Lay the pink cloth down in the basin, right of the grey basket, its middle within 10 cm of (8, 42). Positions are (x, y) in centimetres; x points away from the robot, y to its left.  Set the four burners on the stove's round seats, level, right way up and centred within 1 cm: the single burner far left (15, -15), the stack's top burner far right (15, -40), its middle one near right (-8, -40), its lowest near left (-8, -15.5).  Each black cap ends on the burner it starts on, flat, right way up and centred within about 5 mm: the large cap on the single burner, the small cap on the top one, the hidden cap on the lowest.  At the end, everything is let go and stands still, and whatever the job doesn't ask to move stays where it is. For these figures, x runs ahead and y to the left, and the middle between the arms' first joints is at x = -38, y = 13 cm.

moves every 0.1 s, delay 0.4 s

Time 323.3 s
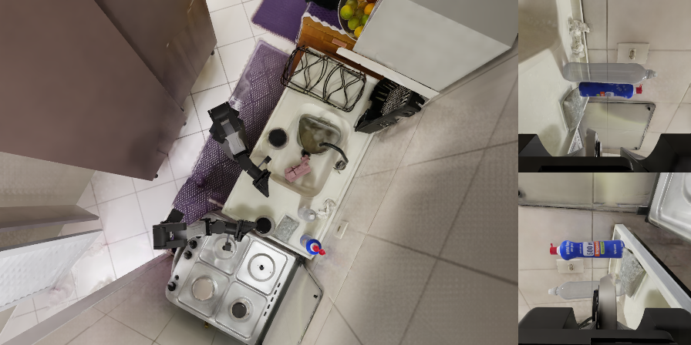C584 R496823220597515480485599501023 L509814259573509432506400494047

R460504491496476498490 L486527528526532490500
R457510493497476499490 L486525530525533490500
R454518494497476501490 L488520530524533489500
R451527495499476503490 L491513529522532488500
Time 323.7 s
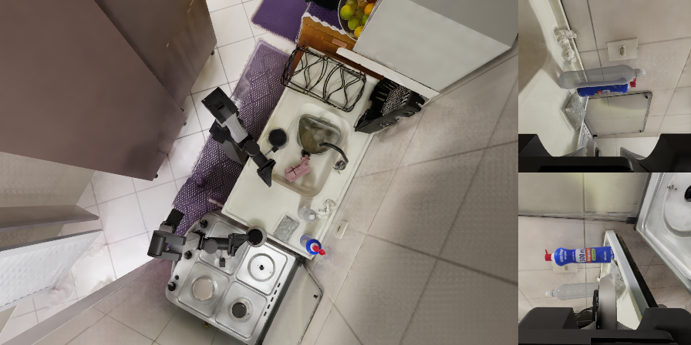C584 R485827206598519493481598500023 L512811270563509423493402483047

R449531495500476505490 L492510529520531488500
R449532498502478505490 L491509528519530490500
R451530499503479505490 L490510529518528491500
R457526500504481503490 L489510527517526492500
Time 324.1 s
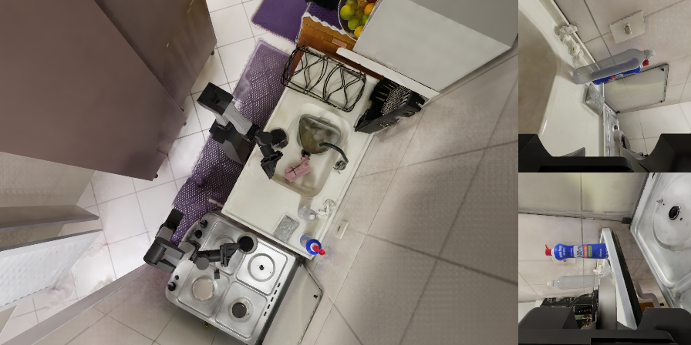C584 R474830196598519506481598495023 L514815281544522413476410465047

R461522502504483502490 L489513527516524494500
R466518507505485502490 L489515527516522495500
R469516511506487502490 L489514528516521496500
R473513512506488501490 L489512529516522495500
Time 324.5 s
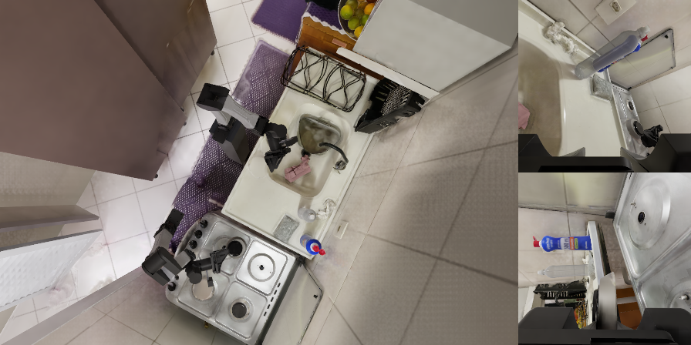C584 R460839189595524519477597492023 L517814289527532409453422459047

R475512511506490501490 L490510530516522494500
R479510509505491500490 L491510532517524493500
R482509507504493499490 L492510534518525492500
R487512507504494498490 L496510538521526491500
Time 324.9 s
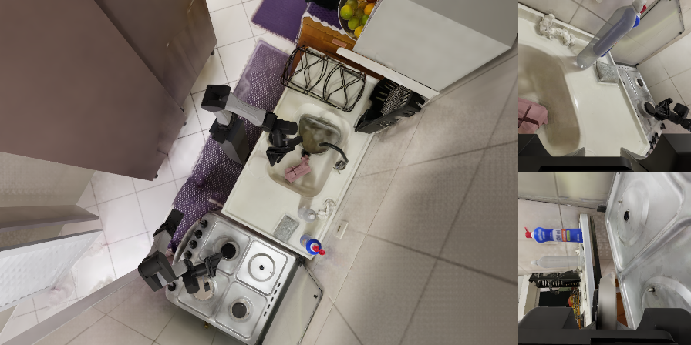C584 R452844185593527526476596488023 L517815295515542410439433458047

R490514507505496498490 L498510541523527489500
R492515509506497498490 L500510544524528488500
R494513509506498498490 L501510546525529487500
R496508509506498498490 L503509548526530487500
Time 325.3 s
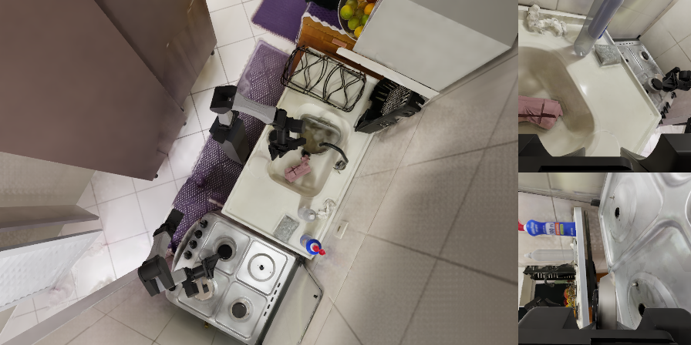C584 R447849182590529532475596484023 L519815303500556417422448466047

R497504508506499498490 L505509548527530486500
R498499506505499497490 L507508548527530486500
R498496506505499497490 L508508548527530486500
R499496505504499497490 L511506547527531486500
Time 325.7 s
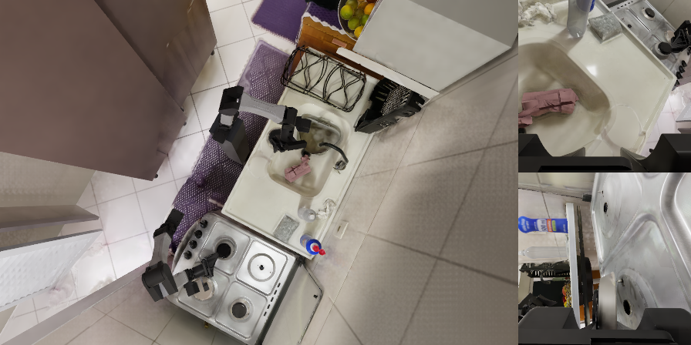C584 R445856183589530535474595485023 L522816313490572432407468479047

R498495506504499498490 L513505546527531485500
R498495507505500498490 L515504543526531484500
R498495507506500498490 L517503540525531483500
R498496507505500498490 L514507540522527485500
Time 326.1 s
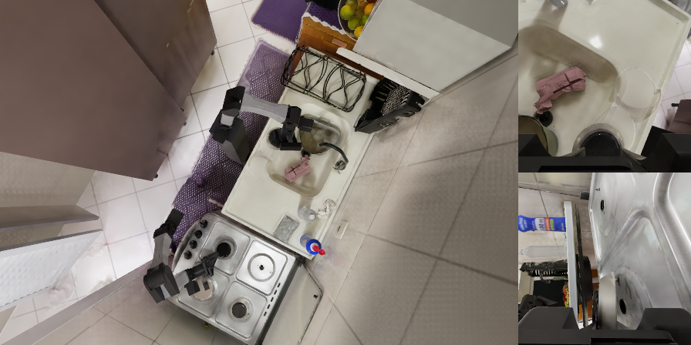C584 R445857183589529535475596485023 L526818324488588454401487501047

R498497506505500499490 L512511540519524486500
R498498505504500500490 L508516540515517490500
R499498503 L506521539512512493500
L505520534508506496500
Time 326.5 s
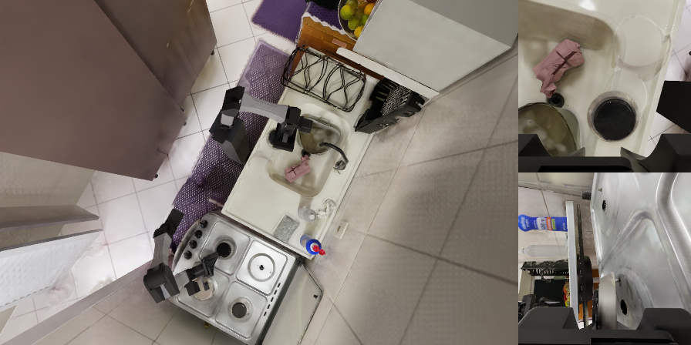C584 R445857183589528536476596486023 L530820335492597478404499528047

L503517527505503498500
L504508517503502498500
L503503510502502498500
L502501506
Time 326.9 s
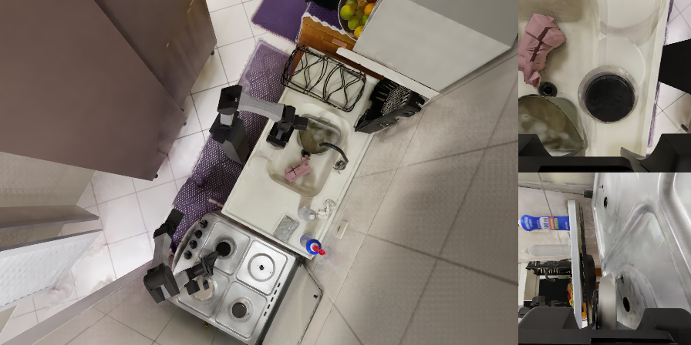C584 R444856184589526537477597489023 L530827346496600491410500543047

L499501505
L498501505
L497500505
L498500505
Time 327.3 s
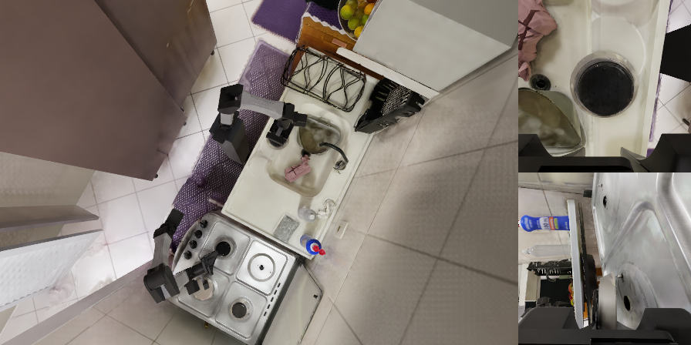C584 R444856185589526537476597490023 L531830350498600494410501544047

L499499504
L499499502
hold
hold
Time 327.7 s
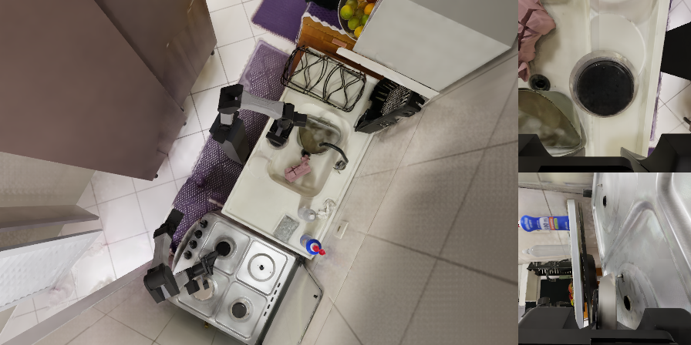C584 R444856185589526537476597490023 L531830350498600494411501545047

hold
hold
hold
R499508497498500504508
